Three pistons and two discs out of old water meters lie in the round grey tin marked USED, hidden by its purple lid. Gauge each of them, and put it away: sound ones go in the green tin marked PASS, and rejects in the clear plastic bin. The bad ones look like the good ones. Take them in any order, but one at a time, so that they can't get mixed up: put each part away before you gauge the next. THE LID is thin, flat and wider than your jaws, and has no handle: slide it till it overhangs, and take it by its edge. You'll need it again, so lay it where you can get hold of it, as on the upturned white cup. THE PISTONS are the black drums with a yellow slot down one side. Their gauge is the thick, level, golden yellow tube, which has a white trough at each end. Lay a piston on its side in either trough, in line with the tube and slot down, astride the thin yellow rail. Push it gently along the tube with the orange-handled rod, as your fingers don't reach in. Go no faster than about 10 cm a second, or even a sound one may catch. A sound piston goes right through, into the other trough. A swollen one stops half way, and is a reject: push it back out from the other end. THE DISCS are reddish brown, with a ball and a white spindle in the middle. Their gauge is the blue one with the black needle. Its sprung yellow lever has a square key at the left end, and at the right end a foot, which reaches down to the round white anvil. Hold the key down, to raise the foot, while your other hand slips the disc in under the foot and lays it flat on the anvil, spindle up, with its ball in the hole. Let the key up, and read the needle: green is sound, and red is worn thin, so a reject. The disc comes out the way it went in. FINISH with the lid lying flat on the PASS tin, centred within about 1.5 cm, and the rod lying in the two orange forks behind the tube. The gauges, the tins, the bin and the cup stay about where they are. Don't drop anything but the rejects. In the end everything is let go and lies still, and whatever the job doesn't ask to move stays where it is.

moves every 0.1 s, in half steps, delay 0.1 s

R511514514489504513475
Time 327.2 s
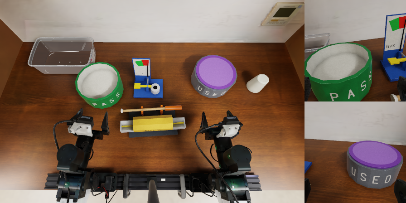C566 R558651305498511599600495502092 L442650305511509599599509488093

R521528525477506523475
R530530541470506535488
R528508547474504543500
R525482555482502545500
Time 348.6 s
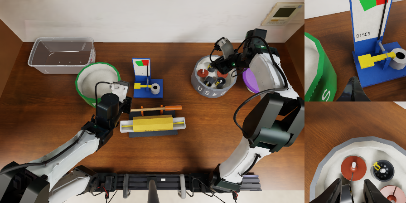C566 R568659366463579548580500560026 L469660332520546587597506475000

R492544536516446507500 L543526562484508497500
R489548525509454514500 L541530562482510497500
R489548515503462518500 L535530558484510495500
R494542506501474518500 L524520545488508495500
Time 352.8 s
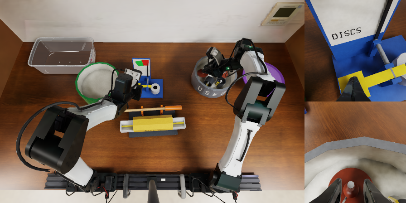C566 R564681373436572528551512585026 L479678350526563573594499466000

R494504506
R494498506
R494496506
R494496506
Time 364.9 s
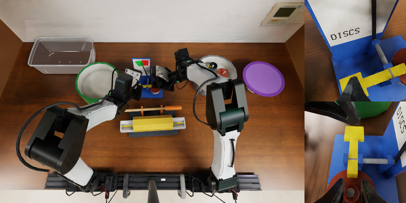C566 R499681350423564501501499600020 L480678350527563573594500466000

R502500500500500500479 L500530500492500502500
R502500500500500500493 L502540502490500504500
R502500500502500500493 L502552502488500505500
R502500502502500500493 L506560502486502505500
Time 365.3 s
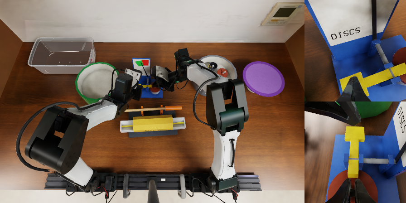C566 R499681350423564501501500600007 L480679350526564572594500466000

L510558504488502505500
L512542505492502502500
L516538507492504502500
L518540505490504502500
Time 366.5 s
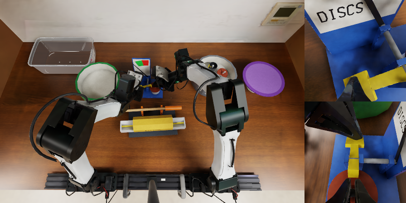C566 R499681350423564501501500600007 L480687352524569569594500466000

R500476500 L510510494
R500476502 L506506494
R500478500 L504502496
R500478500 L504502496
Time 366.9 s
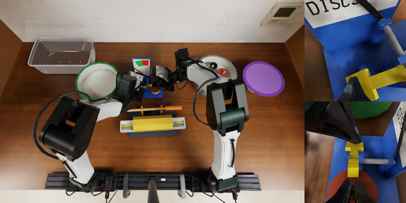C566 R499681350423564501501499600007 L480689351524570568594501466000

R500478500 L504502498
R500480500 L504502496
R500482500 L504502498
R500490500 L504500498
R500496500
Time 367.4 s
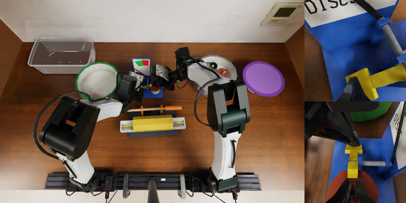C566 R499679350423564502501498600007 L481689351524570568594501466000

R500496500
hold
R500496502
hold
hold
R498496502
R498496502
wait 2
R512494503506498502493
R526492503510496502493
R540490498506498502493
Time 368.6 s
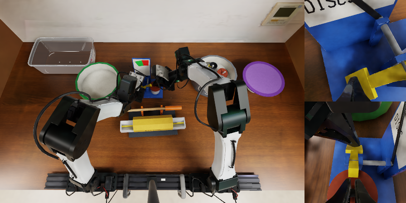C566 R499679350423564502500497600007 L481689351524570567594501465000

R554488495500502502493
R548484496496504502493
R534488490496504502493
R513498485494504502493 L496496500
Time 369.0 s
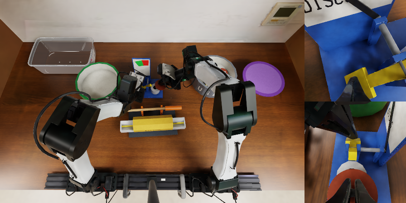C566 R506675350423564504502496600007 L481689351525570567594501465000

R501502480494504502493 L496494500
R497504478492506502493 L490482500504496498500
R495502482494508502493 L484470501506496498500
R493500484492508502493 L480456501508494496500
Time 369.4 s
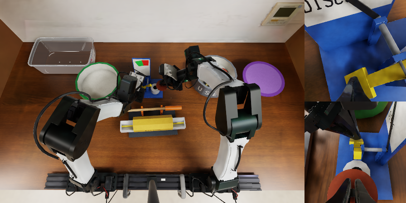C566 R507673348423564505503495600007 L481689351525570567594501465000

R491500482490508500493 L480444501512494495500
R485502483492508500493 L480436505514494493500
R483504483492508500493 L482434507516494493500
R483506483490508500493 L482418509518492489500
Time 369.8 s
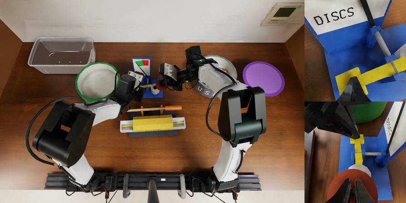C566 R507670347422563508506495600007 L481684350526568569594500465000

R485506485488510499493 L480402511521490487500
R485506487490510498493 L460396506518484491500
R483506487490510498493 L438402499510476494500
R485508489490510496493 L428414497506474496500
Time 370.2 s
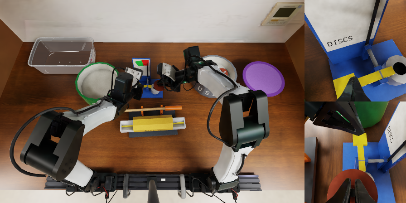C566 R504667345422562510509496600007 L481673349529562573594498465000

R483508489488512497493 L414422498506470498500
R484506491488514497493 L408428494504468500500
R484506491488514499493 L410432496504468502500
R472498493488516499493 L406436496506466502500
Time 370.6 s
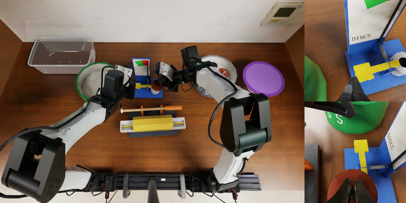C566 R501664343422561512512497599007 L472665345523565572596497473000

R460492494488520499493 L400438497508466502500
R444484497488522499493 L392442493508466502500
R436480501488526499493 L389452489506466504500
R434484509488528497493 L391468485504466504500
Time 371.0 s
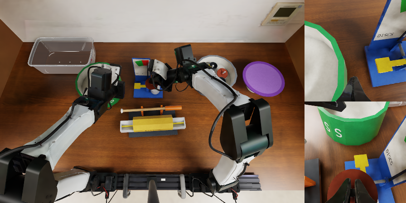C566 R493658343422560516518497598007 L459659342514567573599497484000

R433484519488530497493 L391480481502468504500
R429482533492532498493 L389488477502468504500
R426476544496532500493 L391488477502470504500
R426490546494532498493 L395490475502472506500
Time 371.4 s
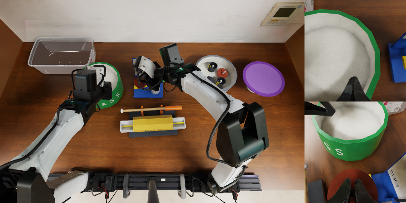C566 R481652343423560522527499596007 L445658339504569573600498497000

R424508548492532496493 L397492475502474506500
R422530552490532496493 L399490475502474506500
R424542554490534494493 L401488475502476506500
R424548554490534494493 L405484474502476504500
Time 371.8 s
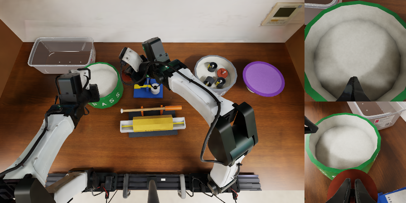C566 R468645347425559530536498593007 L430659336494570571599499510000

R423548556492534496493 L407482472502476504500
R422554554492534496493 L421482474502480504500
R424562554492534496493 L431478477502482504500
R426572552492534496493 L453478486502488504500
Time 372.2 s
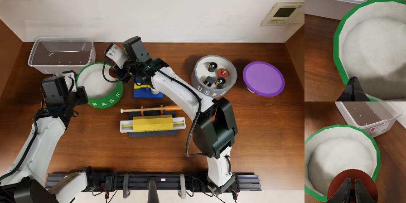C566 R455646352428559538546499589007 L418660332486572568598499520000

R430580547492534496493 L468476494506492504500
R434590543492534496493 L478472501508494504500
R436596541492534496493 L478472501508492504500
R440600539494534496493 L478472501508492506500
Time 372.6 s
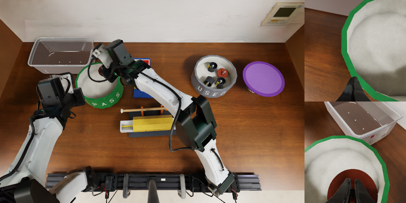C566 R443651356432559544556501583007 L416660330486573567598499522000

R444602537494532496493 L476472501508492506500
R463588530496526496493 L480474501508492506500
R475588525496524494493 L484480503506494504500
R479584523498524492493 L490486504504496504500
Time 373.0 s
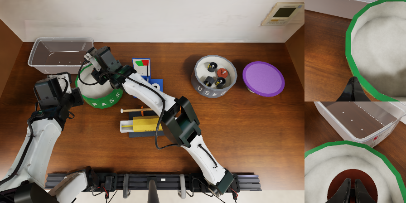C566 R434659359437559550563502577007 L414658330485572568597499523000

R479584521500522492493 L490490504
R485590513496518490493 L494492504
R492592510496514490493 L494494504
R497584512496512492493 L496496502
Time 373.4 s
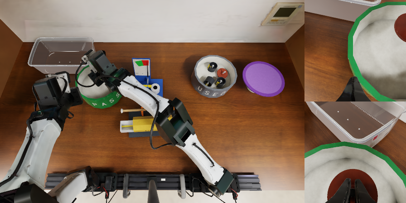C566 R431663360440559554567501574007 L414658330483571569597499524000

R499576514496512492493
R499574512496510492493
R498576510496510492493
R500580508494508492493
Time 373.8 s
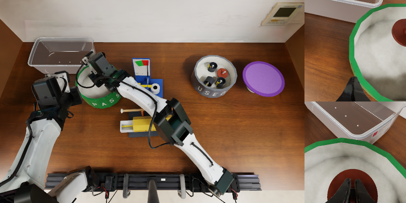C566 R431666361442560555569500573007 L413657330483570569597500525000

R500578506494508492493
R498572506496508492493
R500566506496508494493
R500562508496508494493
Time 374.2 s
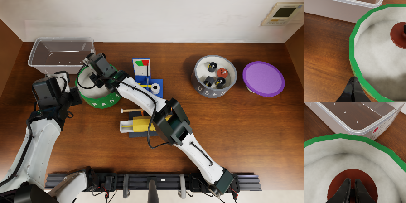C566 R431668361443561554569500573007 L413657330483570569597500525000

R500564506496508494493
R500562506496508494493
R500558504496508494493
R498538504498504496493
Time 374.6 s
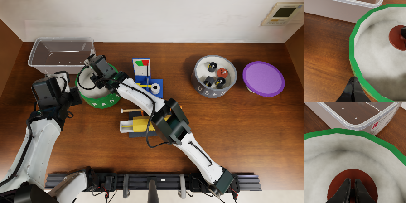C566 R431673361445563554570500571007 L413657330483570569597500525000

R498512502
R498494502
R498496502
hold
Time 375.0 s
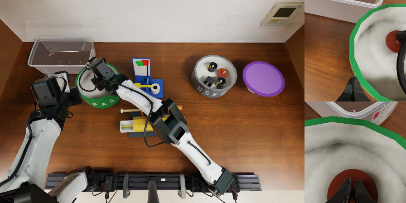C566 R431677361446564555571499570007 L413657330483570569597500525000

hold
hold
hold
hold
R500502500500500500519
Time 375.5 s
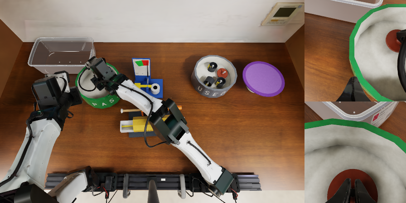C566 R431676362446564555571499570007 L413657331483570569597500525000

R500502500500500500519
R500498500500500500515
R500492500
R502474496500502504500
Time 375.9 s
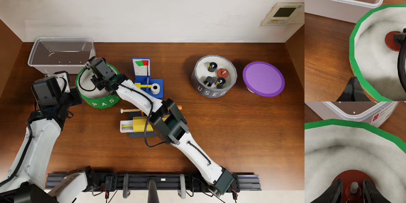C566 R431676362446563555571499570025 L413657331483570569597500525000

R504458494500504506500
R515444483496512508500
R523424475497518512500
R543406470499528514500
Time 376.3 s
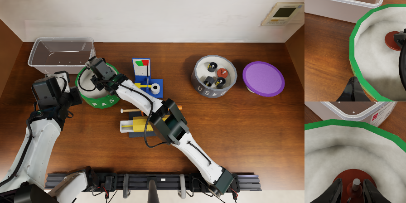C566 R431676361447564555573501568025 L413657331483570569597500525000

R555388469503536516500
R573392477503544516500
R585408482503546516500
R598432487501548514500
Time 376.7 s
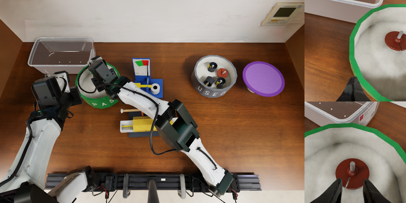C566 R438666356453562563583506556025 L413657331483570569597500525000

R604450491501548512500
R606456495501548512500 L504502500
R610456499501550512500 L506504500498500498500
R612456501503550514500 L524508505500504498500
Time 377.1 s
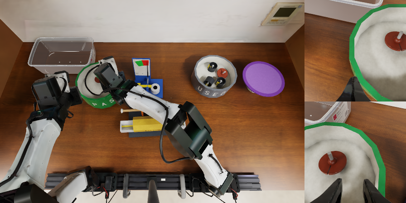C566 R451663353465562570592510537025 L413657331482570569597500525000

R614456503503550516500 L541512512500510498500
R621460508503552514500 L563516517500514498500
R623464510503552514500 L577524518498518498500
R623470508503552514500 L581528518496518498500
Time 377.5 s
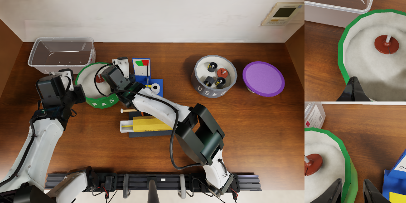C566 R464661353478561576598515516025 L419655334487567573598499519000

R622474504503550512500 L581534514494516498500
R622478502503550512500 L579532514494516498500
R624480502502550510500 L579530514494516500500
R624482502502550510500 L579528516494516500500
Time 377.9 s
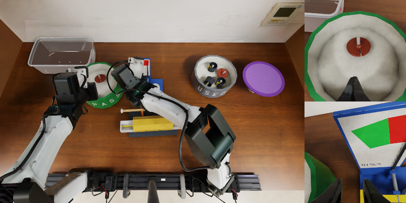C566 R476660354491561579598519496025 L431656337495566575600498509000

R624482502502550510500 L579522518496516500500
R624484500503550512500 L579518522498516502500
R622484500503550512500 L579520520500516502500
R622484500503548512500 L577526520498516502500
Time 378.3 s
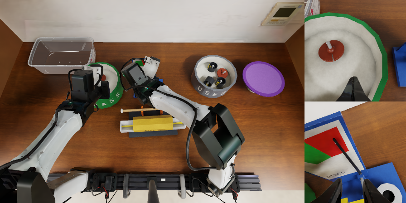C566 R494661356509562578593523471025 L445658341504566575600498496000

R620486500502548510500 L575530519496516502500
R620488498502548510500 L577534518496518502500
R618488498504548510500 L577536518498518502500
R616488499504548510500 L577544516498518504500
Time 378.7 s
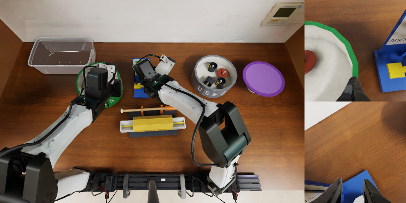C566 R509663358523564573583526451025 L458660345512565575599498486000

R616490497504548508500 L575550515496520504500
R616490499504548510500 L573556513496520504500
R612488501504548510500 L571558511496522504500
R610488505504548510500 L570564507496522504500
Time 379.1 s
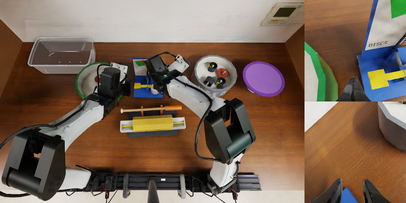C566 R522664358535566566571528435025 L468665349518564575598498478000

R605486511506546510500 L568570503496522504500
R603492515506546508500 L550566498498516502500
R605504513502546506500 L534560494498512500500
R605512511500546506500 L520548489494510502500
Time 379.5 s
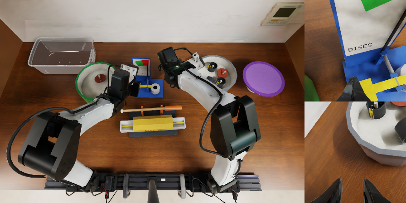C566 R539664361546569556550532420025 L477672353524560576596500471000

R603512511502546506500 L513550477490508504500
R601510513502546506500 L513544475488508505500
R599508515502544506500 L511542475490508504500
R595508516502542506500 L511542475488508505500
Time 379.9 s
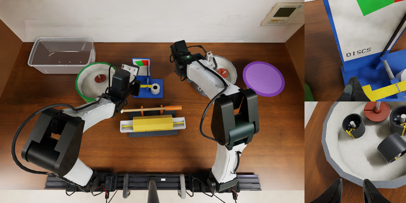C566 R554666364555572543530532410025 L477672354524559577595500470000

R585508512502538506500 L511542473488508505500
R570506509502532504500 L509538476490506502500
R546506502502522502500 L505528482492504502500
R538504500502518502500 L504514490
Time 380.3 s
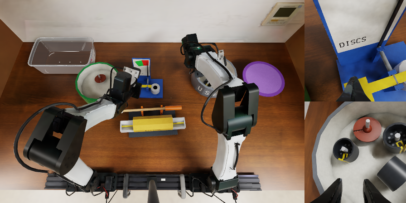C566 R565668367559573534512534407025 L478676352525562574595500468000

R536504498500516502500 L502504496
R540504500500516502500
R540506498498516502500
R536508496498514502500
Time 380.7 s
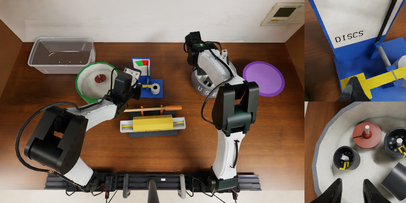C566 R569668369560573531505535407025 L479678351526563573594500467000

R534506496498512502500
R532506497498512500500
R534506496496512500500
R528506495496510500500
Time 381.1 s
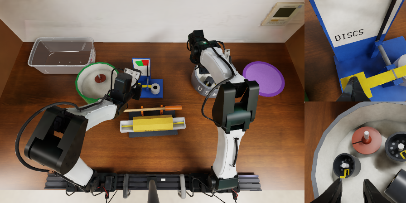C566 R572668370561574529501536407025 L479678351526563573594500467000

R524504493498508500500
R518502491
R516502491
R518502489
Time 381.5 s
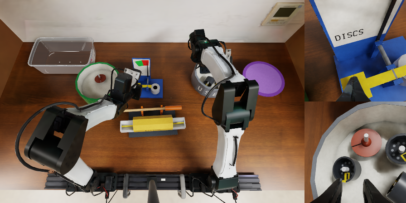C566 R573669370561574527498536407025 L479678351526563573594500467000

R518502489
R514502491
R510502492
R504500496
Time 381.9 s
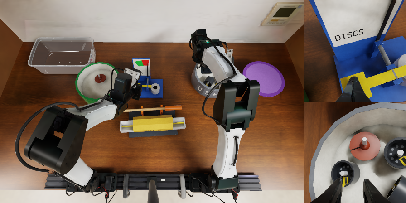C566 R575669370561575526496535406025 L479678351526563573594500467000

R502500496
R502500496
R518506497494506500500
R534512496492510500500
R540512506494512502500
R534512508496512502500
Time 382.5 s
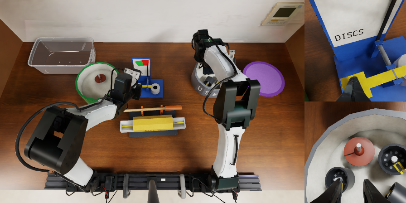C566 R578670368562576520493531405025 L479678351526563573594500467000

R518508509498508502500
R509508512
R506510510502504502500
R510512508
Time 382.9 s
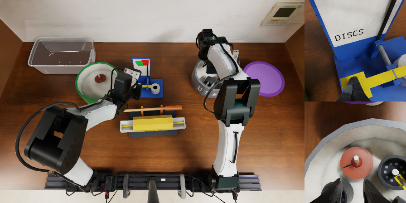C566 R582672368563576515489528405025 L479678351526563573594500467000

R512514507500504502500
R512516505
R510516508498502502500
R504510508
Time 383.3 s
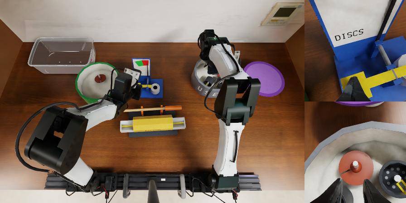C566 R585673368563576513487527405025 L479678351526563573594500467000

R500506508
R498502508
R498500508
R498502508
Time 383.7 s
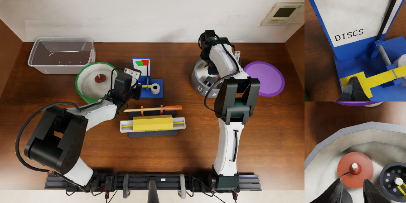C566 R585674368563577512486527405025 L479678351526563573594500467000

R496502506
R498502504
R498502504
hold
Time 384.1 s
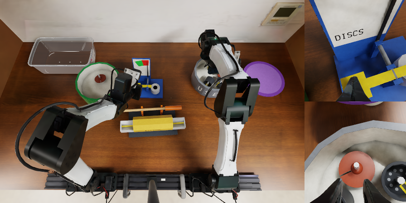C566 R585674369563577513486527405025 L479678351526563573594500467000

hold
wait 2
R510512498498502500500
R520524497496504498500
R520524497
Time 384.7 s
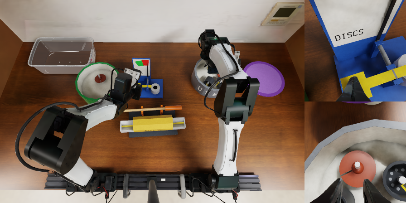C566 R585675369563577513486527405025 L479678351526563573594500467000

R522522497496504498500
R520516499
R518512501498504498500
R516510501
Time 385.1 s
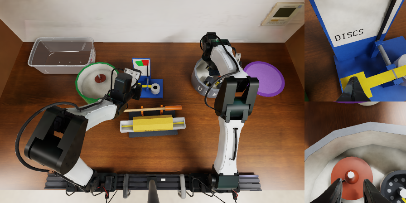C566 R589679368563577508483524404025 L479678351526563573594500467000

R516510501
R516508499
R518510497498502498500
R518514497
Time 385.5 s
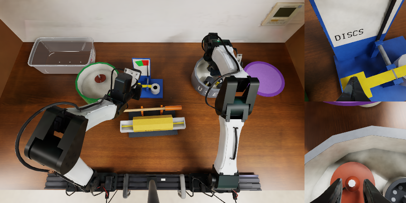C566 R591680368563577507482524405025 L479678351526563573594500467000

R512512497
R506508500
R504504502
R502504502
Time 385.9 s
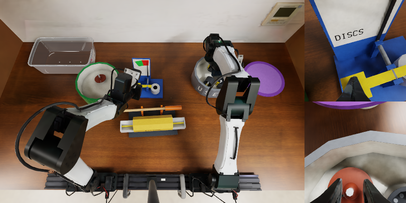C566 R592682368563577506481523405025 L479678351526563573594500467000

R502504502
R502502502
hold
hold
R502502498
